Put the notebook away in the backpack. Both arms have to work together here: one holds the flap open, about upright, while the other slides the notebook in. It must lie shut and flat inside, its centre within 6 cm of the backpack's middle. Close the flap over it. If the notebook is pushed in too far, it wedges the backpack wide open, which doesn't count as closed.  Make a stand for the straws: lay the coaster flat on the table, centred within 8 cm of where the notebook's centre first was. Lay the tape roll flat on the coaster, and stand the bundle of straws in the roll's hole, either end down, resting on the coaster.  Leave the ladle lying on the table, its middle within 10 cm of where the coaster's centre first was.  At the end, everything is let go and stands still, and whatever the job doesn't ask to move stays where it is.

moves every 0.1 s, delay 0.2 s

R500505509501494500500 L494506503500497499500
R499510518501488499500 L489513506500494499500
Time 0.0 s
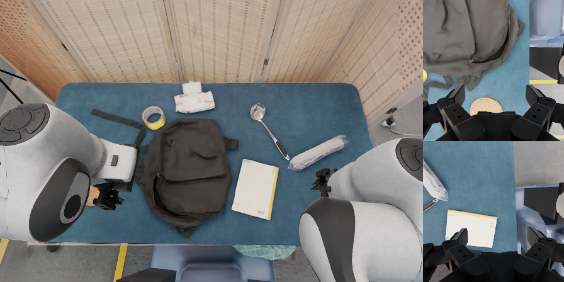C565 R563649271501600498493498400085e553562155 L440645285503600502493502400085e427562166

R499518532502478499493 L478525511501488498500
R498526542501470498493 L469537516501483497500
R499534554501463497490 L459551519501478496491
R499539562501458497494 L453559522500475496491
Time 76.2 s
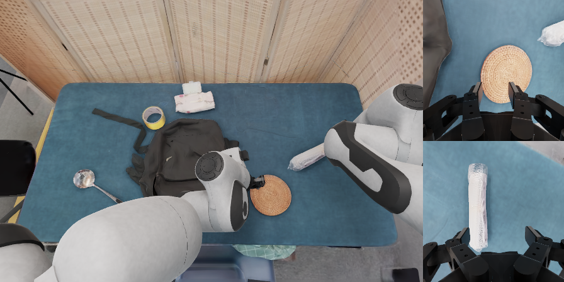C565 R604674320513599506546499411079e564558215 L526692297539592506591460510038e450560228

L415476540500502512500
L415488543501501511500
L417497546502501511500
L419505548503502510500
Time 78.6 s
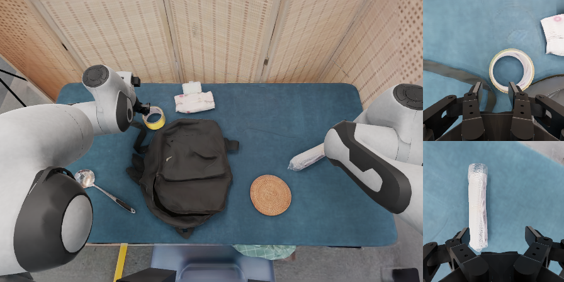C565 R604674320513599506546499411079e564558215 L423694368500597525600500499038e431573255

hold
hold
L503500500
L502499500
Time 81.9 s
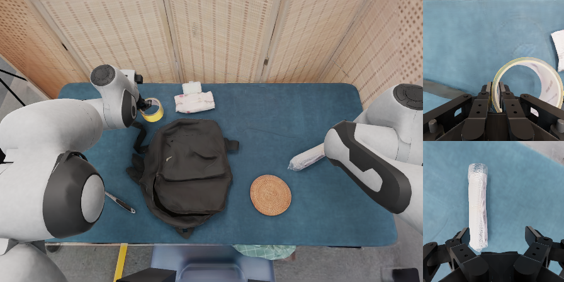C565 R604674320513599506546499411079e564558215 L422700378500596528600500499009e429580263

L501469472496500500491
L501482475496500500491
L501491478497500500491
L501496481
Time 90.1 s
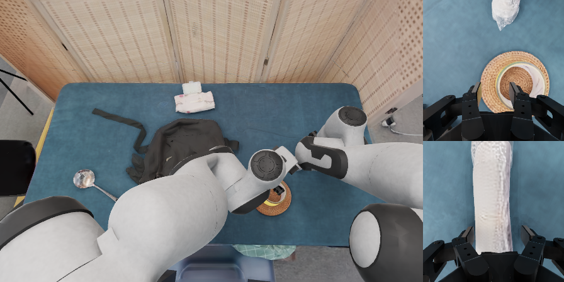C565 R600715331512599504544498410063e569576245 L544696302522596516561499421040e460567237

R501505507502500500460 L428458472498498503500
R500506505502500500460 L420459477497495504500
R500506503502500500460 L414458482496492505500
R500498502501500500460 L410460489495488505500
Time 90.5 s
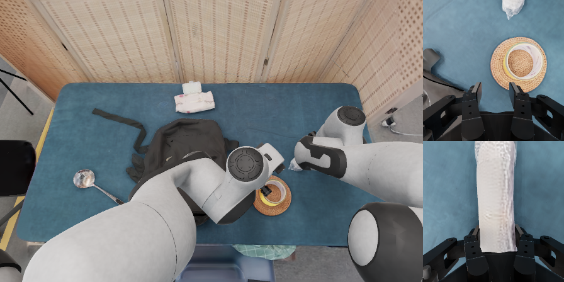C565 R600715332512599505544499410044e569577246 L529684299521596516563499422040e449559223

R500490501 L408463496494486505500
R499475500 L409467500493484504500
R499460500 L412470502492483504500
R499449498 L415471502492483503500
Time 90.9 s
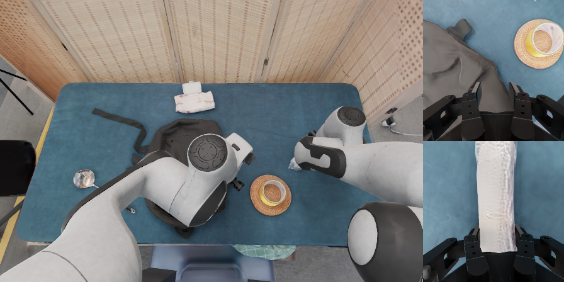C565 R600715333513599506544500410044e569576245 L501671300513598515574500433040e438554206

R498442495 L417472502492483503500
R497447492 L418472503492483504500
R496455490e498478471 L419472504492483504500
R496469489 L425472505492483504500
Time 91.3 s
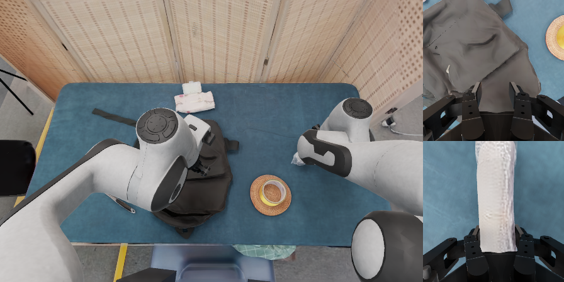C565 R601703335514599507544500410044e568573241 L476663305507599510586499449040e433554197

R495481489 L431472506492483503500
R497488488 L443476505493486503500
R497491488 L452479504494488502500
R498492488 L465484501494490502500
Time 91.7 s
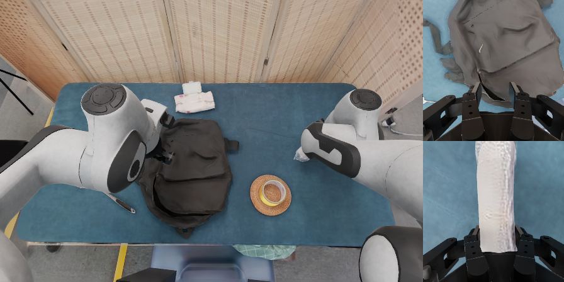C565 R600698336514599508543501410044e567570238 L452656308502600505594500465040e432554193

R498491488 L474487499495492501500
R498491490 L486492497495495501500
R498492492 L494496496496498500500
R498494494 L499499495496499500500
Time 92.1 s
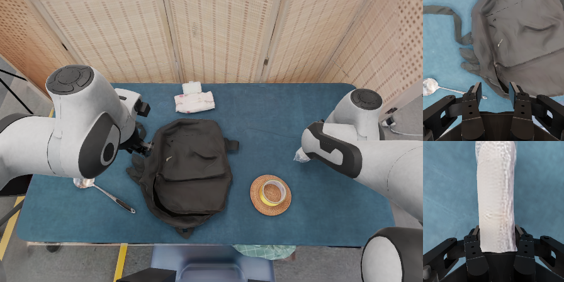C565 R600697334513599506543500410044e568569237 L442651310500600503596501473040e431554193

R499497497 L501500495497500499500
L501500495497500499500
R500502500 L501500496497500499500
R500503501 L501500497
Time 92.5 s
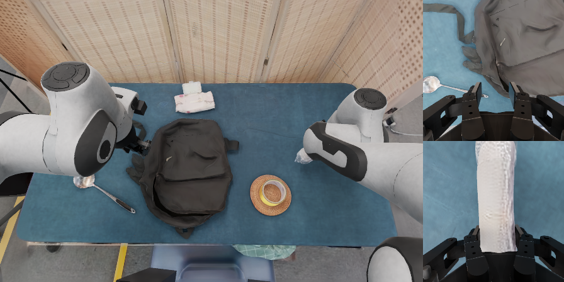C565 R600695333513599506544500410044e568568235 L442651310499600503597501474040e431554194

R500502502 L502500498
R501502503 L503500499
R501502503 L504500500
R501502503 L503500500
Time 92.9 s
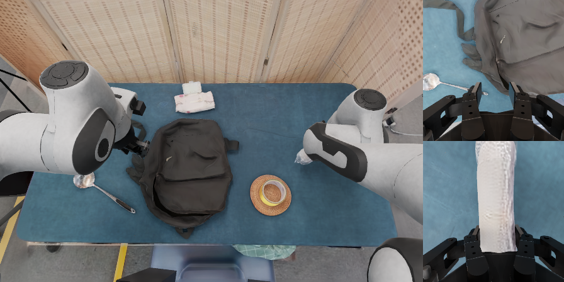C565 R600695332512599505544499410044e568568235 L441651309499600500597501474040e431554194

R501502503 L502500500
R501502503
R501502503
R501502503
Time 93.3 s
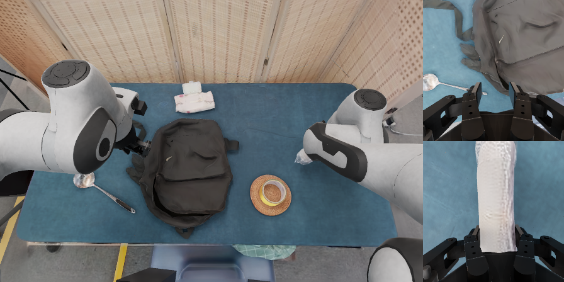C565 R600695332512599505544499410044e568568235 L442651309500600500597500474040e431554194

R495497499499502505490
R490492495498503510490
R479481486496505521490
R471471478493506528490
R463459469492508537490
R457450464491509542490
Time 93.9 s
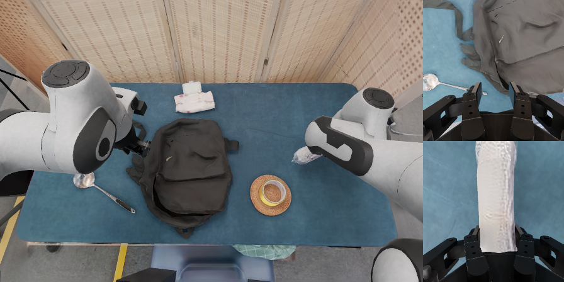C565 R595694329496600501539503408044e569567233 L442651309500600500597500474040e431554194

R453446461491509546490
R451446460490509547490
R450448460490510547490
R450450461490510547490
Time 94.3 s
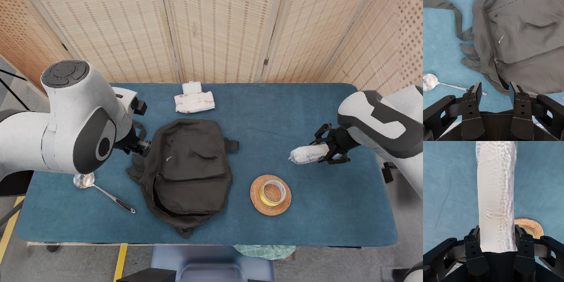C565 R582680319451587494526509404044e573564227 L442651309500600500597500474040e431554194

R450455461490510547490
R449459460490510546490
R450475459490509540490
R451490458491507535490
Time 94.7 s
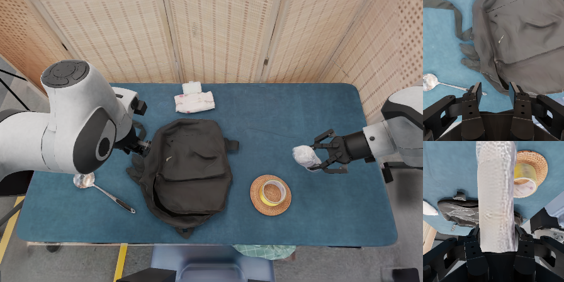C565 R567666308415553495511508401044e576564224 L442651309500600500597500474040e431554194

R454504461492506529490
R456512463494505525490
R468519473495503517490
R479522481497502511490
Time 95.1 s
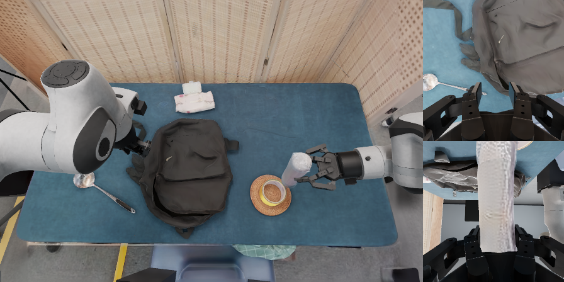C565 R556664299404526498503503400044e579565224 L442651309500600500597500474040e431554194

R489524489498501507490
R494525494499500504490
R496528497
R497530498
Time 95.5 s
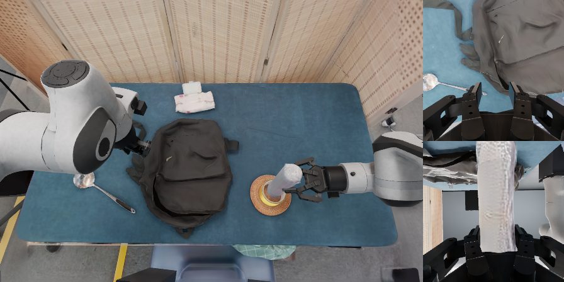C565 R550671294401515500501501400044e582568228 L442651309500600500597500474040e431554194

R498531499
R498532500
R498528500
R498525500
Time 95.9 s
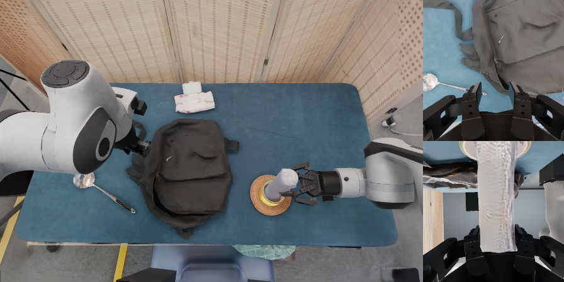C565 R550680293401515500500501400044e585571232 L442651309500600500597500474040e431554194

R498520500
R498517500
R498512500
R497507499
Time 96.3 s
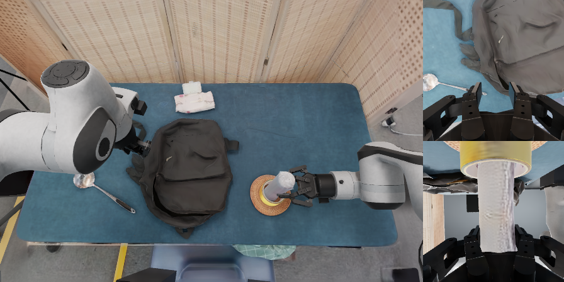C565 R550686293401514501499501400044e588575236 L442651309500600500597500474040e431554194

R497504499
R497503498
R497502498
R497502498
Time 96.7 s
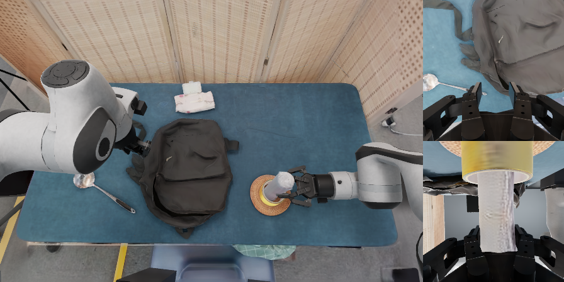C565 R550688294401513501499501400044e589577237 L442651309500600500597500474040e431554194

R497503497
R498503497
R499502497
R500501498
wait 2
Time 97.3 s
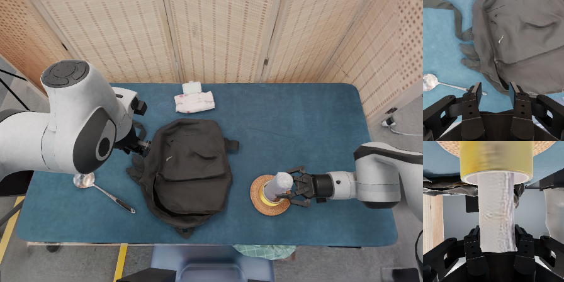C565 R549689293401513500500501400044e589577237 L442651309500600500597500474040e431554194

hold
hold
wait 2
R500499500499501500540
R500499500499501500540
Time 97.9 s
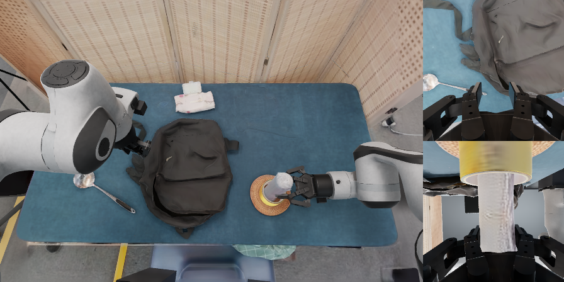C565 R550689293401514499501501400044e589577237 L442651309500600500597500474040e431554194

R500499500499501500540
R500499500500500500534
R508498500500500500525
R516497500500500500517
